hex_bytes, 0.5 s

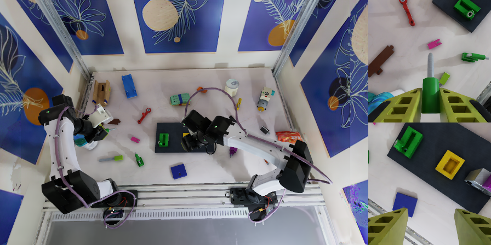R 18 790 369, -31 91 27, 83 12 54, 50. L -349 741 394, 32 90 30, 64 4 -77, 16. Camera 949, -2 86 51, 100 2 0

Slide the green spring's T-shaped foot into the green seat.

84D51C90076481F80C7847FB7FD7F87FE7FD805FFF
